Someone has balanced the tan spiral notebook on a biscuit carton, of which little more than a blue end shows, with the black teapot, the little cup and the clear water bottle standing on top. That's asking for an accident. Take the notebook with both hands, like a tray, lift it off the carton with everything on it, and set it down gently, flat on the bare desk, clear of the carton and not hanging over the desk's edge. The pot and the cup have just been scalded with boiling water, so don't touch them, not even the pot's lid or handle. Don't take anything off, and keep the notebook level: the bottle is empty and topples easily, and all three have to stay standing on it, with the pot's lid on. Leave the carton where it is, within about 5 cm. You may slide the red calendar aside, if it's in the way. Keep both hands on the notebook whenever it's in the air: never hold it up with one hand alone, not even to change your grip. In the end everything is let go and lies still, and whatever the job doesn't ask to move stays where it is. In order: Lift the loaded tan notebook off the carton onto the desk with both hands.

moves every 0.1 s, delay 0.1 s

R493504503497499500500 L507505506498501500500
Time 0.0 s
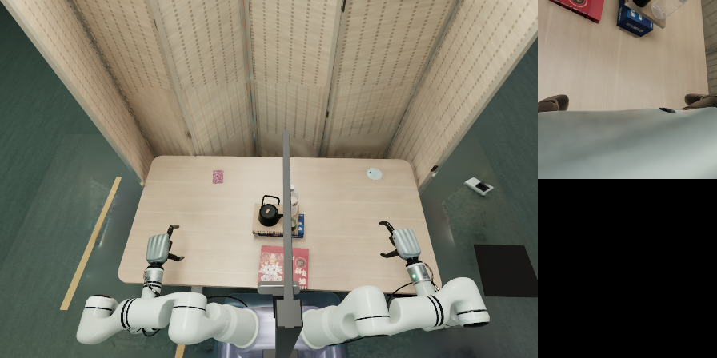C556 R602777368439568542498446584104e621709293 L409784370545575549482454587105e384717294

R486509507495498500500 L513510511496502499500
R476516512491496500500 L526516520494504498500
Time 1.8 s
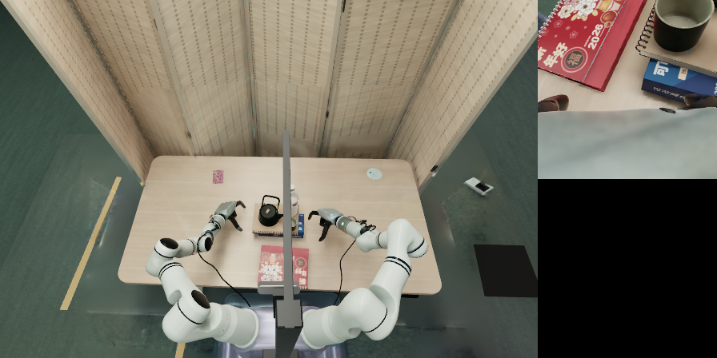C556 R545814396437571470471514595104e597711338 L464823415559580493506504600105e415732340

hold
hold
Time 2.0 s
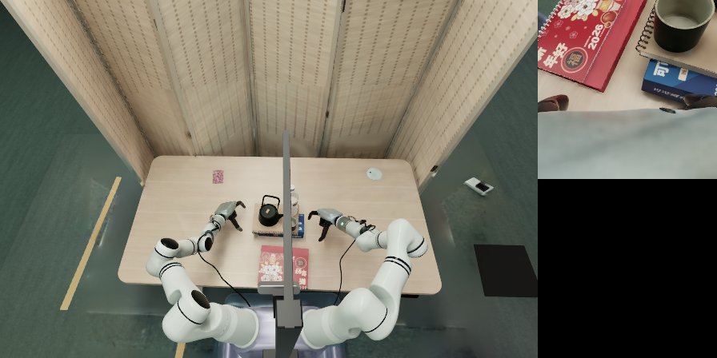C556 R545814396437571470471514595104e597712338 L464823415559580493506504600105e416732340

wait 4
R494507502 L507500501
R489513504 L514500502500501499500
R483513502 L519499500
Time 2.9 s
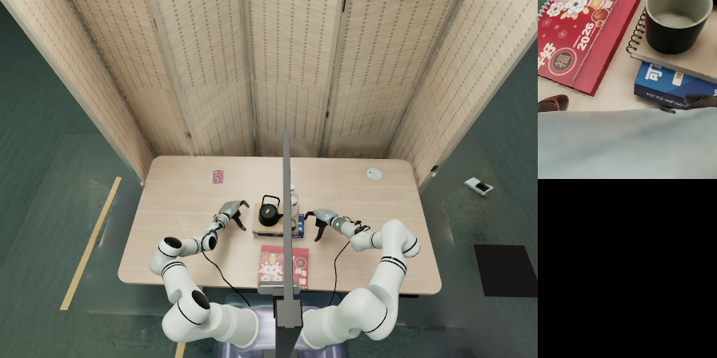C556 R541818398437572470470514595104e593716340 L469823416559580493507504600105e418732341

R486504501 L515500498
R490501500 L512500497
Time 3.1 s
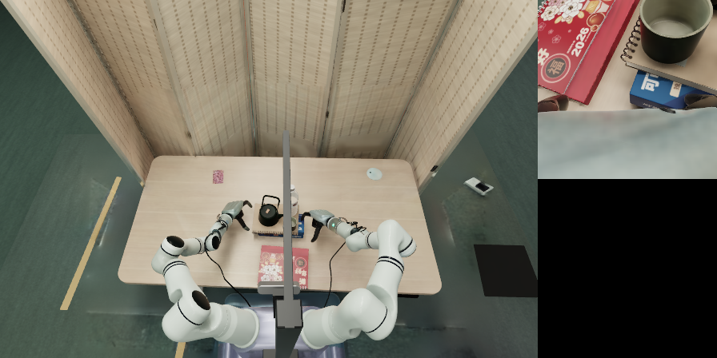C556 R537819398437571470470514595104e591717341 L473823415559580493507504600105e420732342

R492500498500499501500 L510501495
R493500496 L509502494499501499500
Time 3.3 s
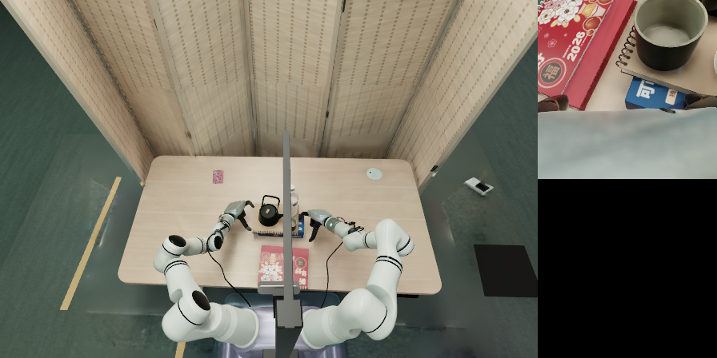C556 R536819398437571470471513595104e590717342 L475823415559580493507504600105e421732343

R491500495500498501500 L511502493498502498500
R491500495 L510502494498502498500
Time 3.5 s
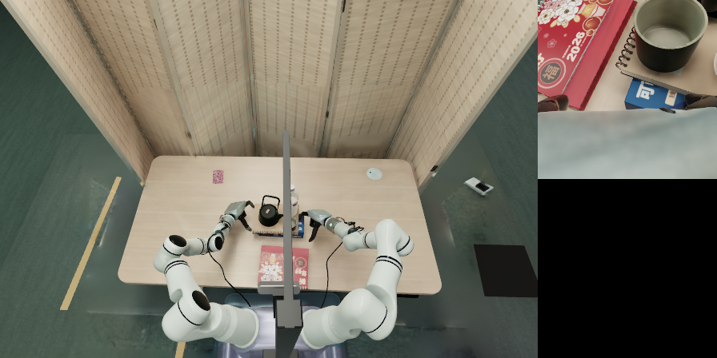C556 R535819398437572470470513595104e590718342 L475823415559580493507504600105e421732343

R489498495500498502500 L512501493498502498500
R487497495500498503500 L514499492498503498500
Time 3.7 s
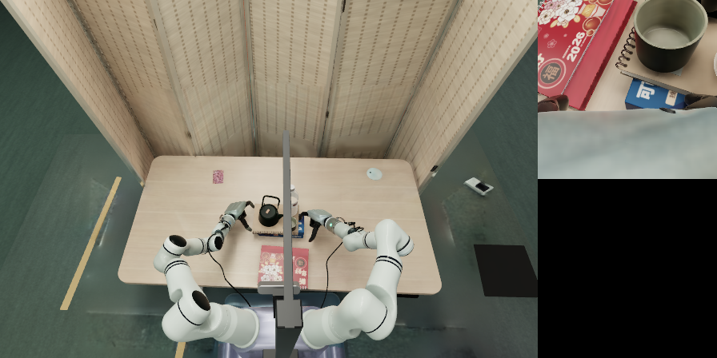C556 R535820398437571470471513595104e590718342 L475823415560580492507504600105e421732343

R487497495500498503500 L514499492499503498500
R487494496501498503500 L514495492500502499500
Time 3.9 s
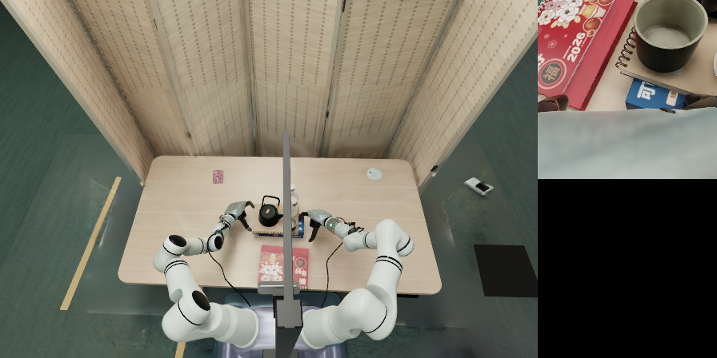C556 R535820398436571470470513595104e590718341 L475823415560580492508504600105e421732343

R487491497502498504500 L514491493500502499500
R487492498502498504500 L514492494
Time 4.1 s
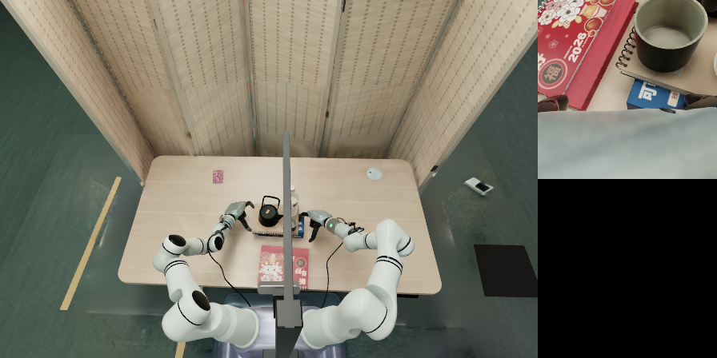C556 R535819397436571470470513595104e591718341 L475822414559581492508504600105e420731343

R487493499501498503500 L514495495500503498500
R486494499501498503500 L513497495
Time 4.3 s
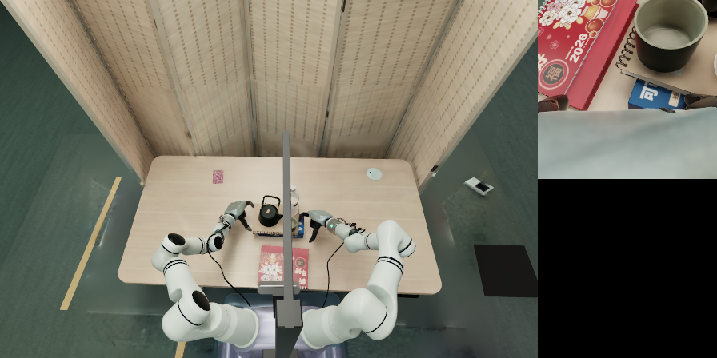C556 R536819397436571470470512595104e591718341 L475821414559581493508504600105e420730343

R486494499501498503500 L513498495
R486493499501498503500 L513498494
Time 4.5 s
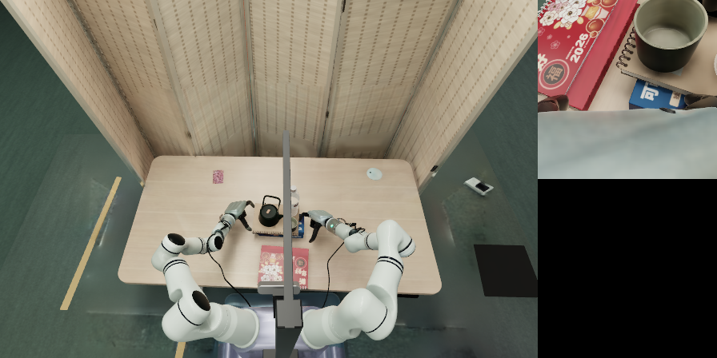C556 R536819397436571470470513595104e591718341 L475821414558581493508503600105e420730343

R486494499501498503500 L513499494
R486494499501498503500 L513499494
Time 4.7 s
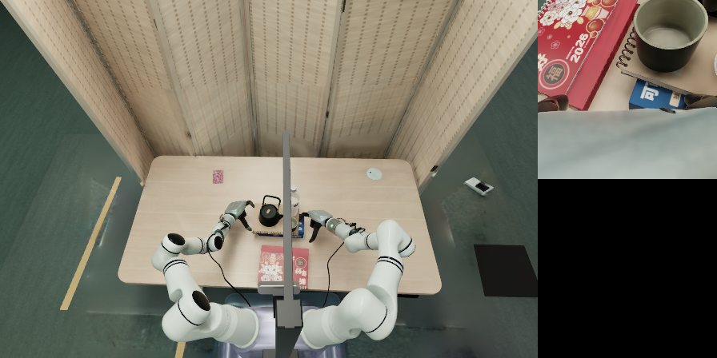C556 R536819397436571470470513595104e591718341 L475821414559581493508503600105e420730343

R486494499501498503500 L513499494
R482490498502498503500 L509494492
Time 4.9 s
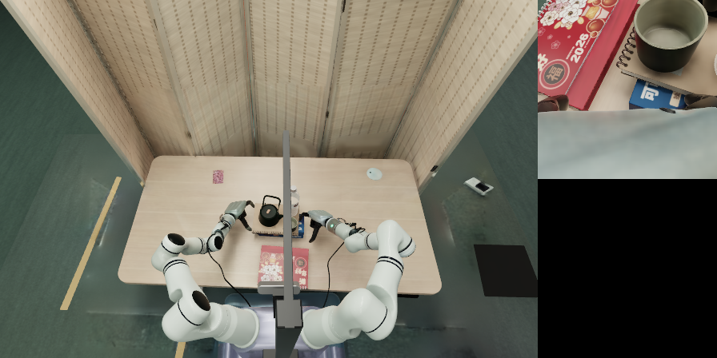C556 R536819397436571470470513594104e591717341 L475821414558581493508503600105e420730343

R479485496502498503500 L506489490500501499500
R469482493502497504500 L496487485
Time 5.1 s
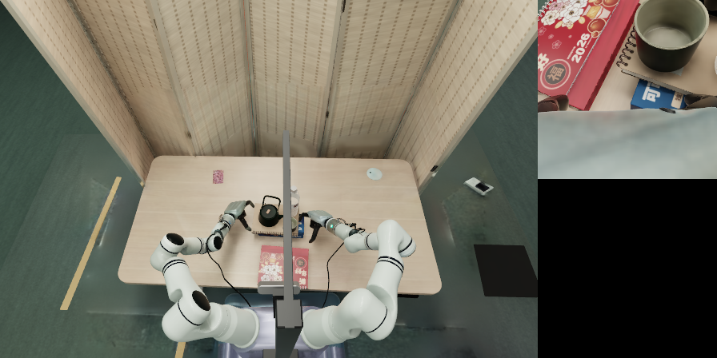C556 R535818397436571470469512594104e591717341 L474820413558581493508503600105e419729343

R463483489502496504500 L490486481500500498500
R454486484501495504500 L482489476500500498500
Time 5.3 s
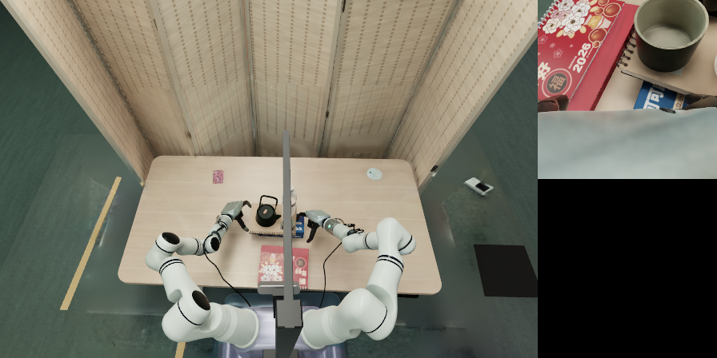C556 R531816395436571470468511594104e590715342 L470817411558582494507502600105e415726342

R450489481500495503500 L477492474500499498500
R444492477500494503500 L471496470499499498500
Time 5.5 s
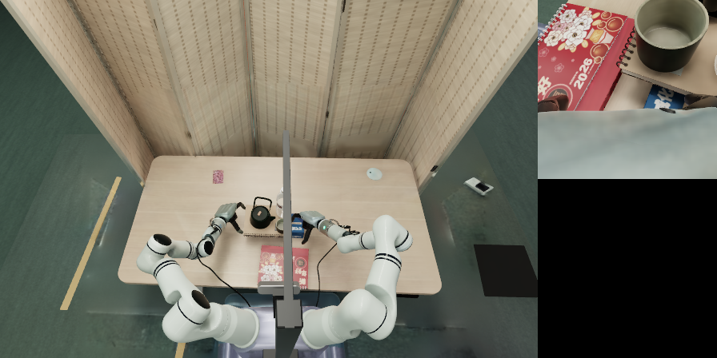C556 R525814393437571469466510594104e587713344 L464816408557582496505501600105e410724339

R441494475500494503500 L468496469499499497500
R437494473500493503500 L464497467500498497500
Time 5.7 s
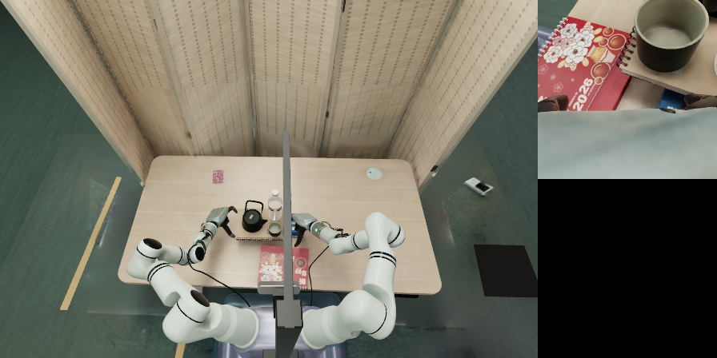C556 R516814389437571468464510593104e581713347 L455815403558582498502502600105e404723335

R436494472500492503500 L462497466500498498500
R435495471499492503500 L462498466500498498500
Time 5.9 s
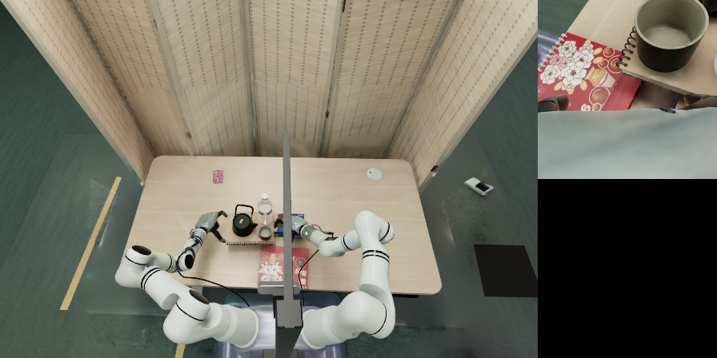C556 R506814386438571466461510592104e574713349 L444815397558581500499501600105e398721328

R436494471499492503500 L462497468500498498500
R437493471500493503500 L463497469500498498500
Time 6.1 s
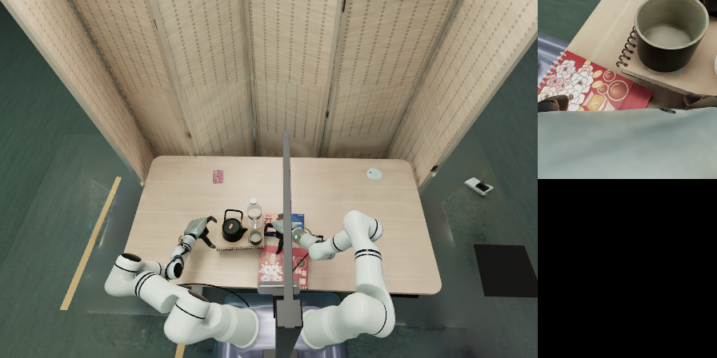C556 R496814381440571464458510590104e566714351 L434815390558581501495502600105e393719322

R438493472500493503500 L463497472501499498500
R442495474500493503500 L467500474501499498500
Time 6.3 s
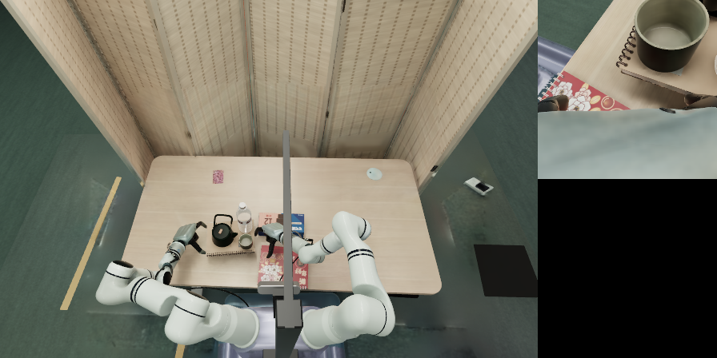C556 R486814377441571462455510589104e558715351 L423815384559581503492502600105e390718317

R446497476500493503500 L471502477501499499500
R453505478500494503500 L479509480
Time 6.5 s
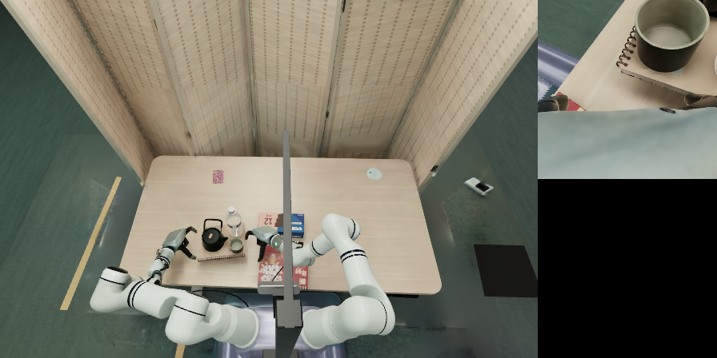C556 R477814374442571461453510588104e551716351 L414816379559581504490502599105e388717312

R459512479499495503500 L484516483502501499500
R470521482499496502500 L495524487501501498500
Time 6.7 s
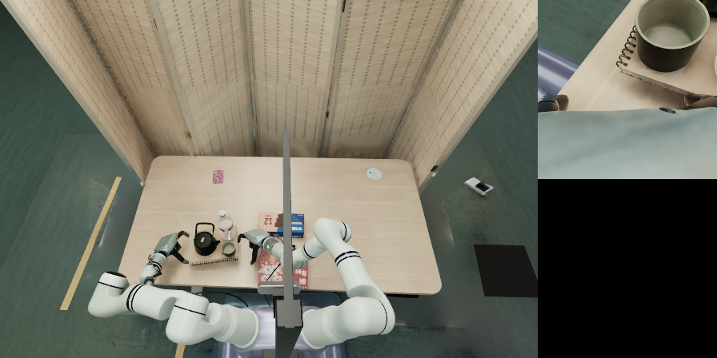C556 R469817371442571460451509587104e545719349 L407818376558581506488502599105e388719310

R477524485499496501500 L502528491501501497500
R485522488499497501500 L510525496501502497500
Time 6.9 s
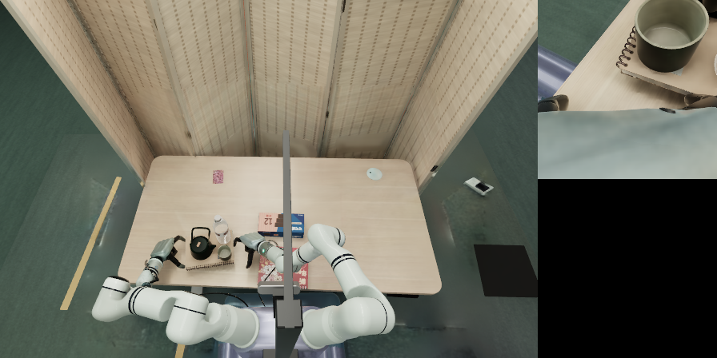C556 R465822370442571459450510586104e542724347 L403824373558581506486502599105e389725308

R490520490499497501500 L515522499501503498500
R493513491500497501500 L517513501502503497500
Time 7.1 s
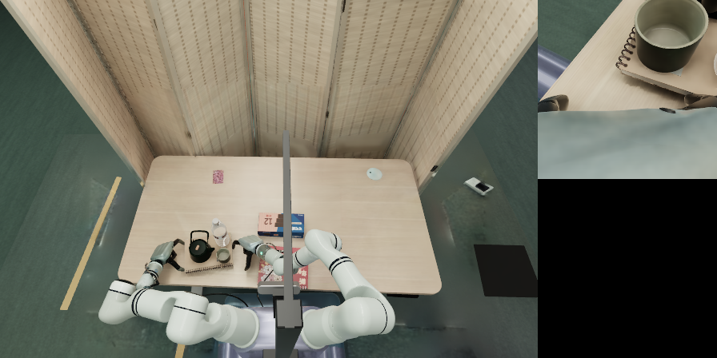C556 R464827369443570458450510586104e540729344 L401829372557582506486502599105e391730308

R494506491500497501500 L518506501502503497500
R493500492500497502500 L517500501501503497500
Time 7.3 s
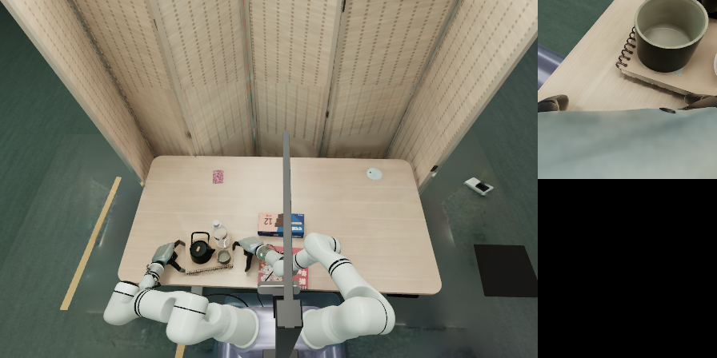C556 R464830369443571458450510586104e540731343 L402832372557582506486502599105e392733308

R493498492500497502500 L517498501501503497500
R493498492500497501500 L517498501501503497500
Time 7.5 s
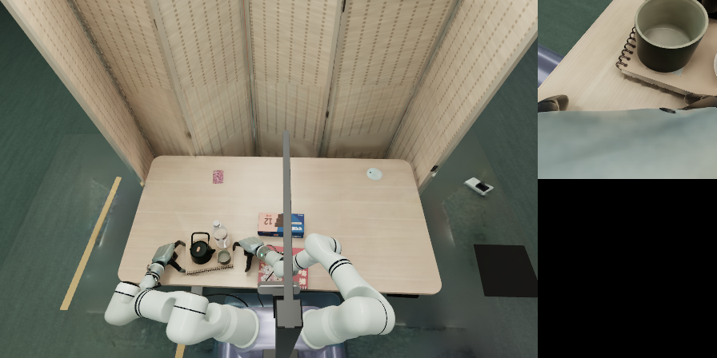C556 R464830369442570458450510586104e540732343 L402832372557582506486502599105e392734308

R493498492 L517498502501503497500
R493498492 L517497502501503497500
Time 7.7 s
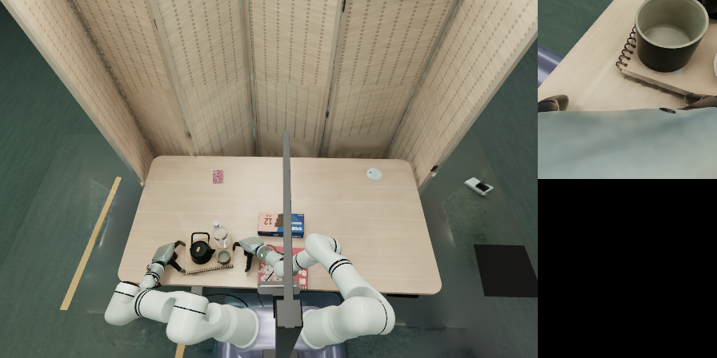C556 R464830369442570458450510586104e541732343 L402832372557582506486502599105e392734308

R493498492 L517497502502503496500
R493498493 L517497502502503496500
R493498493 L517497501502503497500
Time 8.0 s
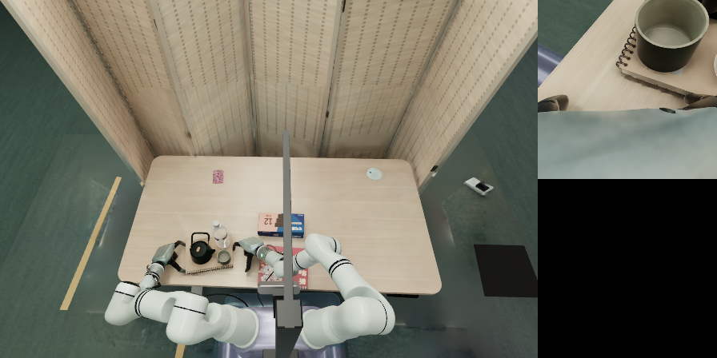C556 R464830369443571458450510586104e540732343 L402832372557582506486502599105e392734308

R493498492 L517497501501503497500
R493497493 L517497501501502497500
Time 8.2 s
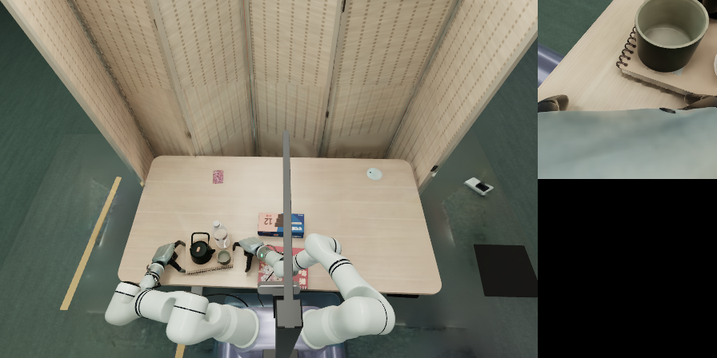C556 R464830369443570458450510586104e540732343 L401832372557582506486502599105e392734308

R493497493 L517497501501502496500
R493497493 L517497502501503496500
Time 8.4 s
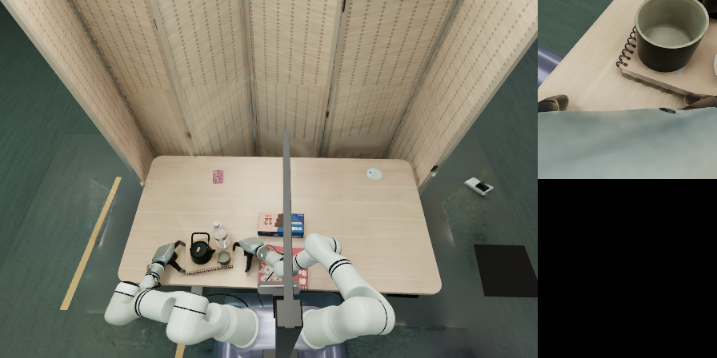C556 R464830369443571458450510586104e540732343 L402832372557582506486502599105e392734308

R492497492 L517498502502503497500
R492497492 L517498502502503497500
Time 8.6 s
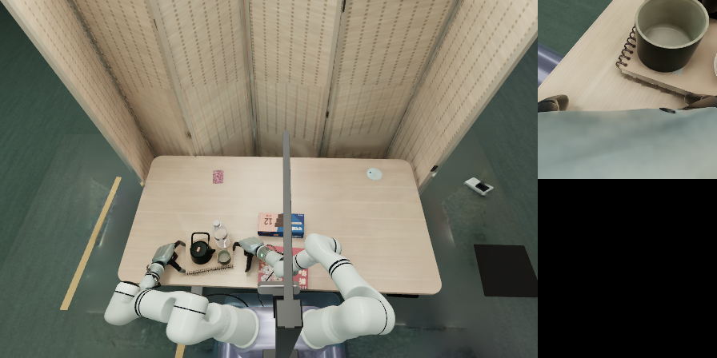C556 R464830369443571458450510586104e540732343 L402832372557582506486503599105e392734308

R493497493 L517497501502503497500
R493497492 L517497501501503497500
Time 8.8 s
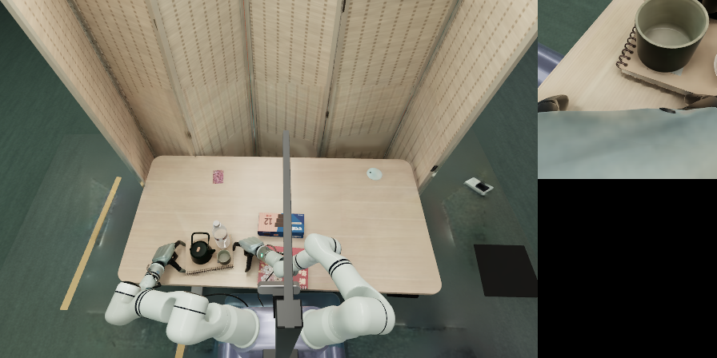C556 R464830369443571458450510586104e540732343 L402833372557582506486502599105e392734308

R493497492 L517497501501503496500
R493497493 L517497501501502496500
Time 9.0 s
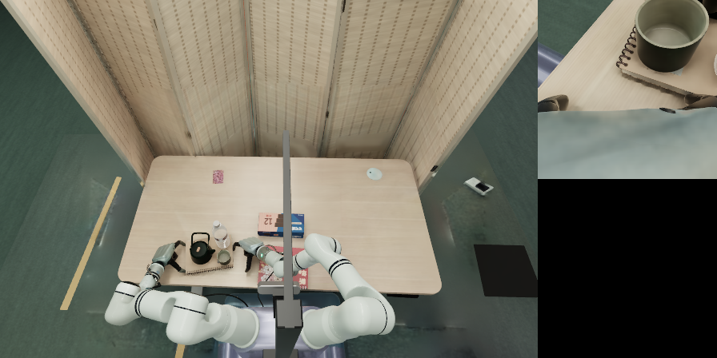C556 R464830369443571458450510586104e540732343 L402832372557582506486502599105e392734308

R493497493 L517497502502503497500
R493497493 L517497502502503497500
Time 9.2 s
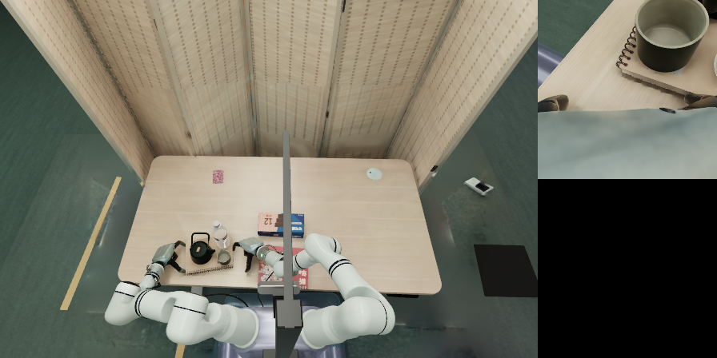C556 R464830369443571458450510586104e540732343 L402832372557582506486502599105e392734308

R493500494 L515499502502502497500
R494504495 L513500502501502497500
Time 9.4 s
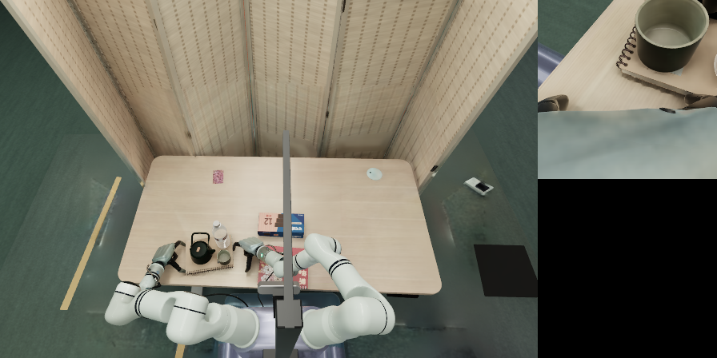C556 R464830369443571458450510586104e540732343 L401833372557582506486502599105e393734308

R495505496500499501500 L511500502501502498500
R496504496 L508501502
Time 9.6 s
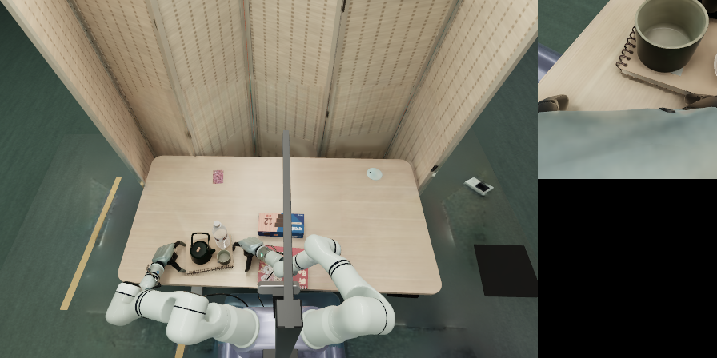C556 R464832369443570458450510586104e540733342 L401833372557582506486502599105e393735308

R498502498 L506501502501501499500
R499501500500500500500 L503500503
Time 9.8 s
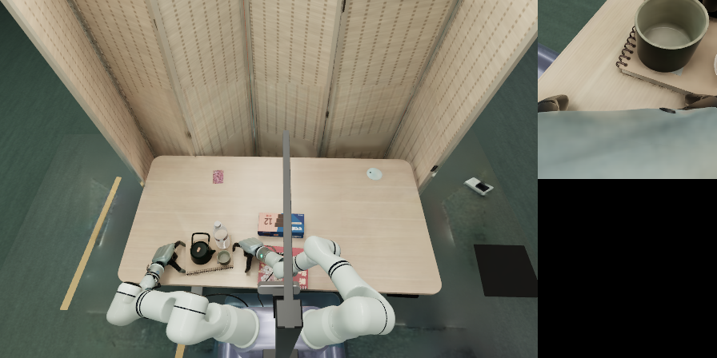C556 R464833369442570458450510586104e540734341 L401834372557582506486502599105e393735308

R500500501 L501499502501499499500
R500500500 L499499501
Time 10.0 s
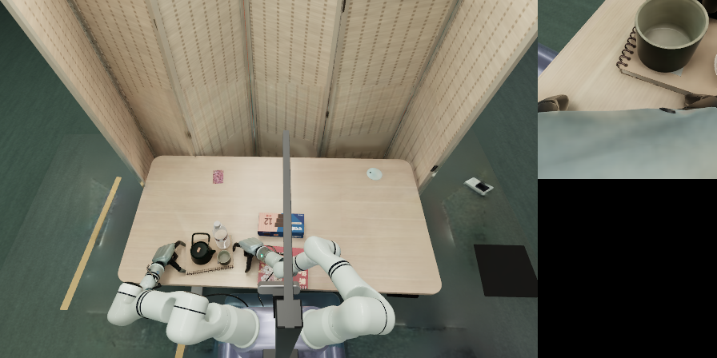C556 R464833369443570458450510586104e540734341 L401834373557582506486502599105e393736308

R502500500 L497500500
R503501501 L496500500500499501500
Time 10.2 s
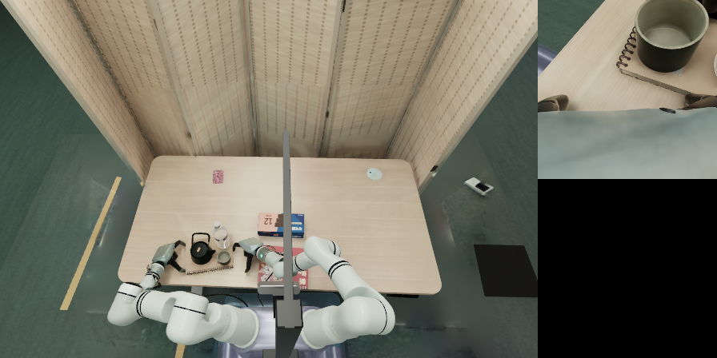C556 R464833369442570459450510586104e540734341 L401833373558581507486501599105e394736308

R506498501 L494498498
R509495501 L492495498
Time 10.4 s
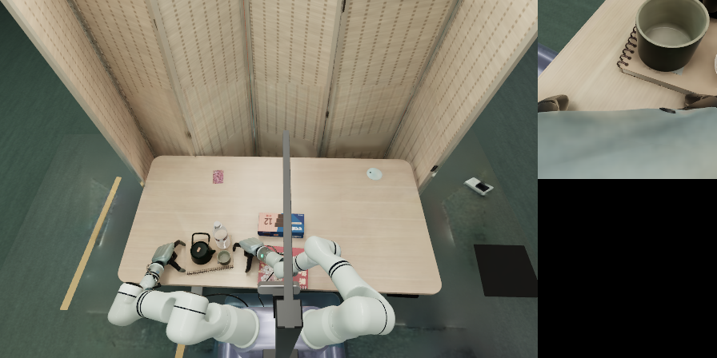C556 R464833369442570458450510586104e541734342 L400833373557582507486501599105e394736308

R510486501 L490486496
R510479500 L490479494
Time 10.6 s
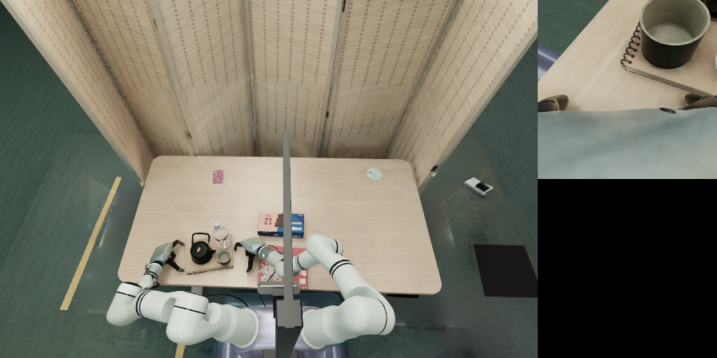C556 R466831369442570458450510586104e542732343 L399832373557582507485501599105e392734308

R513469500 L487468492
R516463498 L485461490
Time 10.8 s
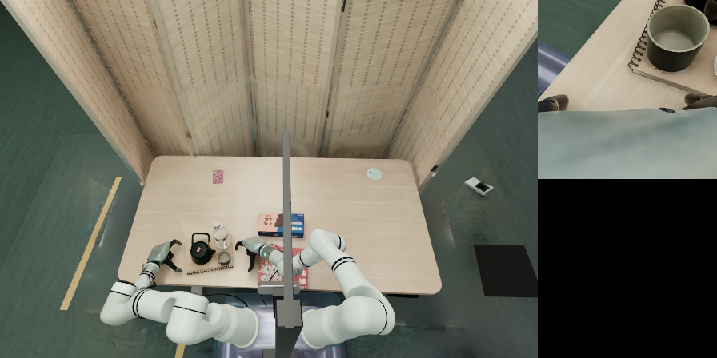C556 R468826368443570458449510586104e545728346 L397827371557582507486502599105e390729307

R517464499 L483462489
R517467499e511468510 L482467489
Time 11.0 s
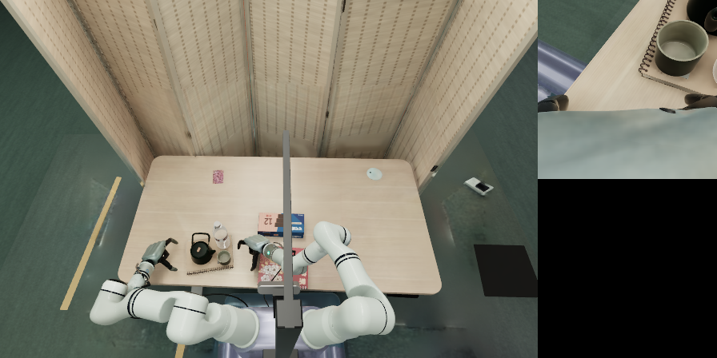C556 R472819367443570458449510586104e547721349 L395819370557582507485501599105e387721306

R513477500e507476506 L486477491
R510486501 L491485494
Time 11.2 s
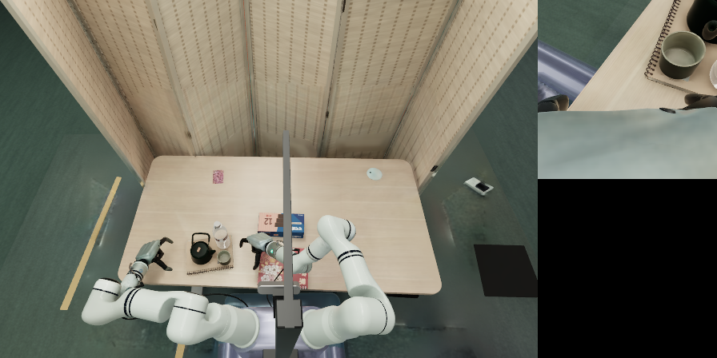C556 R474812366442570458450510586104e550715351 L391813368557582507485501599105e386716305

R505494500 L496493496
R502498501 L498498497
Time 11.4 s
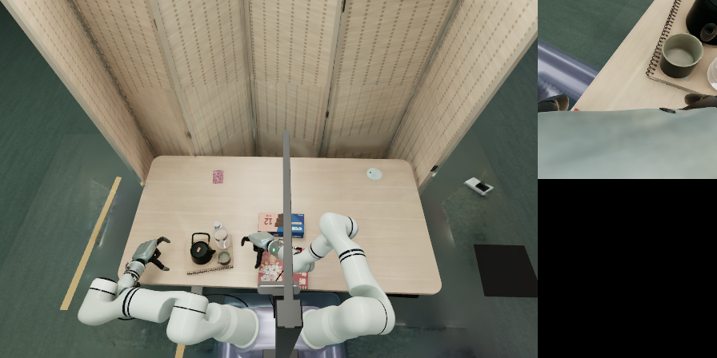C556 R476810366442570458450510586104e550713351 L390811367557582507485501599105e385713305

L500500498
hold
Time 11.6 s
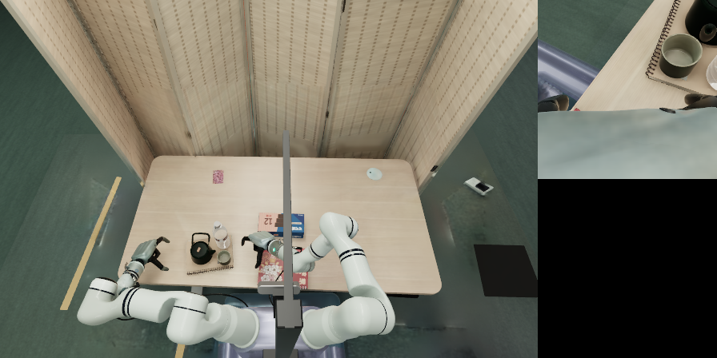C556 R476810366442570458450510586104e550712351 L390811367557582507485501599105e385713305

hold
hold
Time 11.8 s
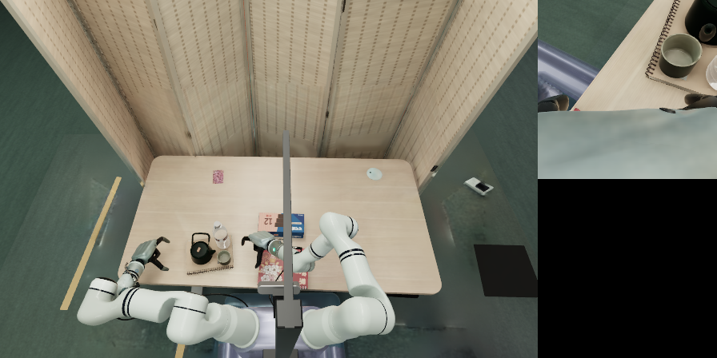C556 R476810366442570459450510586104e550712351 L390811367557582507485501599105e385713305

hold
hold
